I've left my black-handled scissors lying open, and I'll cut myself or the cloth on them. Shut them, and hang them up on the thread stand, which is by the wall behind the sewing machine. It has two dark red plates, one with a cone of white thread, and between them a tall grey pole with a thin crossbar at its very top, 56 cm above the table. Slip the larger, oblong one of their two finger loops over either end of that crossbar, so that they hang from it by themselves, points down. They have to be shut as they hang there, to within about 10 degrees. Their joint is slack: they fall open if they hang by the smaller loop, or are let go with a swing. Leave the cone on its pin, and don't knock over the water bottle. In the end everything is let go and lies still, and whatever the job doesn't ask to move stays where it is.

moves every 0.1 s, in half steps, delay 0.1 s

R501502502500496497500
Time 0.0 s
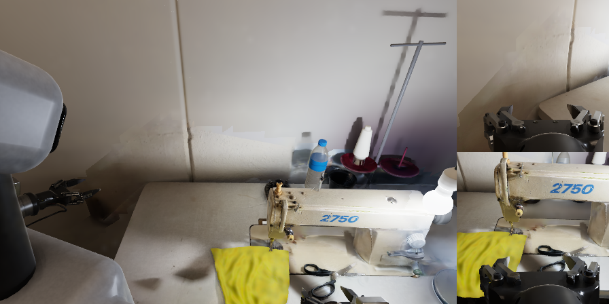C535 R556661339498557582600499503088e500632209 L387663433558528576580497440088e306656294

R502502503499494496500
R506506505496486488500e526458499
R509508509497478482500e536450502
R514514510496470476500
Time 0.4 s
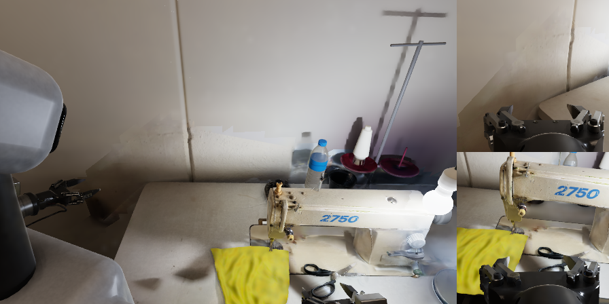C535 R556661341494558581599490514088e505629210 L387663433558528576580497440088e306656294

R515516511495464472500
R518516515495460469500
R519518513494460467500
R521518512493462469500
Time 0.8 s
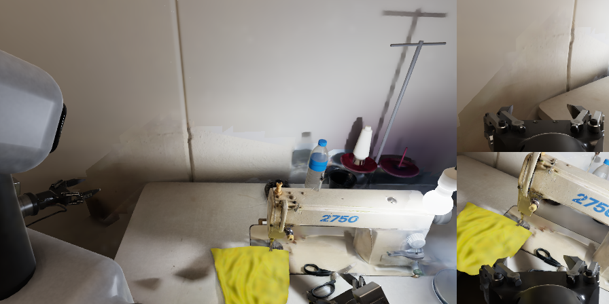C535 R559664344485563576586469542088e515623214 L387663433558528576580497440088e306656294

R519516513491462470500
R521514512493460469500
R522516514493460469500
R524518513493460469500
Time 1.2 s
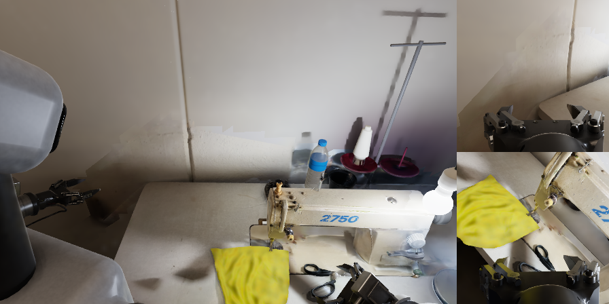C535 R563667347480571567560455566088e527620222 L387663433558528576580497440088e306656294

R520516515493460469500
R522516514491460470500
R521514512491460470500
R522516511490460468500
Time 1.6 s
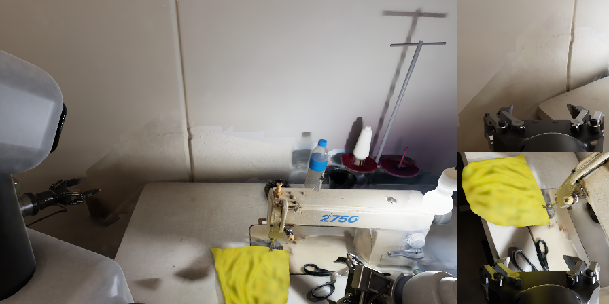C535 R566671350478580556526449582088e536617231 L387663433558528576580497440088e306656294

R522516511488462469500e537476542
R519516513483462473500e541474552
R521518512479462473500
R524518513473464472500
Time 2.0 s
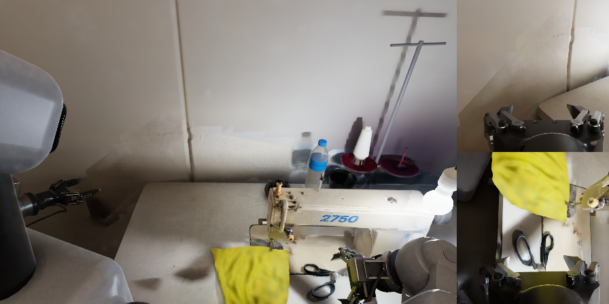C535 R570674352482590540491458590088e545613242 L387663433558528576580497440088e306656294

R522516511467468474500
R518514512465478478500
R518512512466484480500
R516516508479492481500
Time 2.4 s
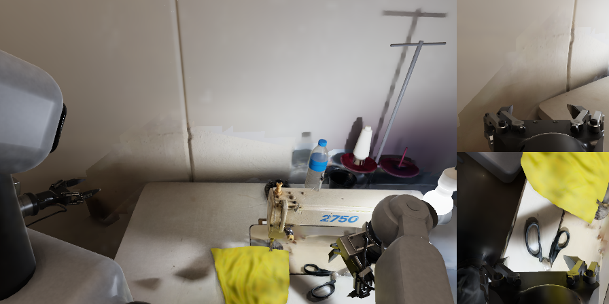C535 R574678354494599515469484594088e552611255 L387663433558528576580497440088e306656294

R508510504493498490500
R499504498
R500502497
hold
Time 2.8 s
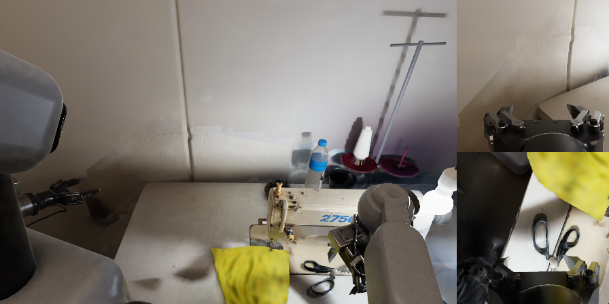C535 R575679355498599512467488594088e554610259 L387663433558528576580497440088e306656294

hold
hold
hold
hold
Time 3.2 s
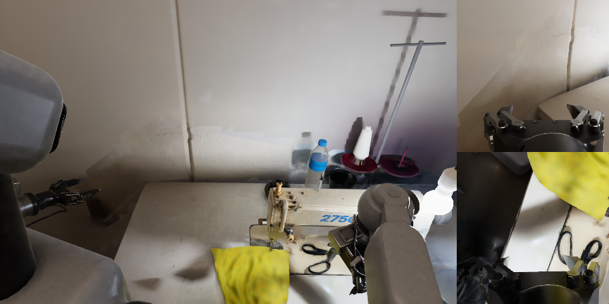C535 R575679355498599512467488594088e554610259 L387663433558528576580497440088e306656294

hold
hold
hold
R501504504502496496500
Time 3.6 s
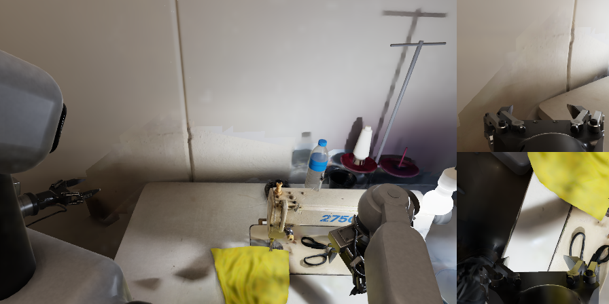C535 R575679355498599512467488594088e553610259 L387663433558528576580497440088e306656294

R501506509505492494500
R498514521511482488500
R501518529516474481500
R496522537523466477500
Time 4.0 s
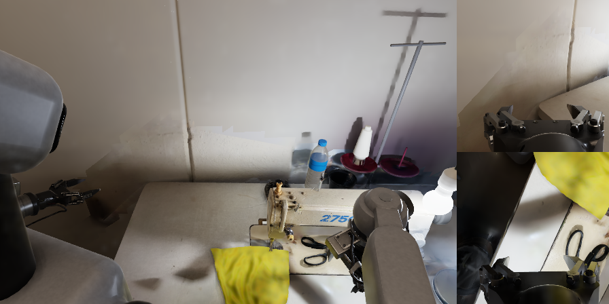C535 R577681359506598520455485588088e552610256 L387663433558528576580497440088e306656294

R498522543525464473500
R492522545525462473500
R490520549525460473500
R493518546525462473500
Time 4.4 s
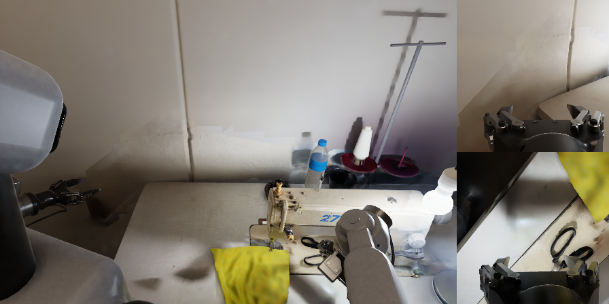C535 R578685369518589542429482568088e549611249 L387663433558528576580497440088e306656294

R493514549526464474500
R495512548526464474500
R497512548525462473500
R497510548525464473500
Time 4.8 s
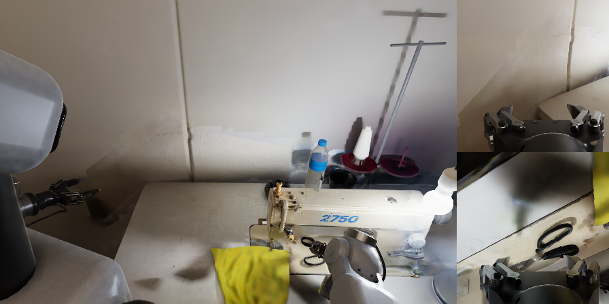C535 R578686381520574564410488542088e548610246 L387663433558528576580497440088e306656294

R499508547525464473500
R501510553520470476500
R502510562516476481500
R501510570509486491500
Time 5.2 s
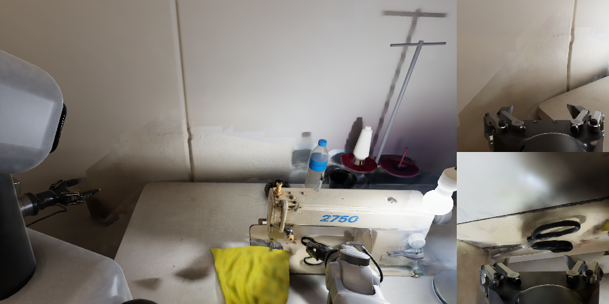C535 R577687392516559579402500519088e550610250 L387663433558528576580497440088e306656294

R505516570
R504512558
R503516539
R505516518
